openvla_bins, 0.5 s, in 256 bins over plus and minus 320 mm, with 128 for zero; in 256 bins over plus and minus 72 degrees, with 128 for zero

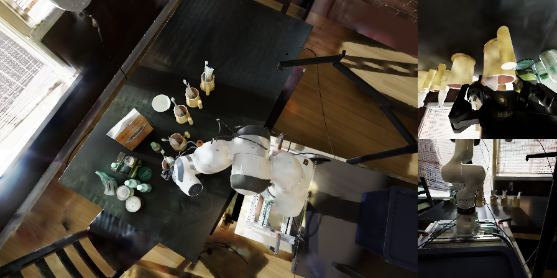R -229 138 1242, -50 -26 83, -66 73 -18, 88. Camera 1337, 0 -24 -97

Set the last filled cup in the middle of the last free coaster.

133 129 109 128 129 134 255
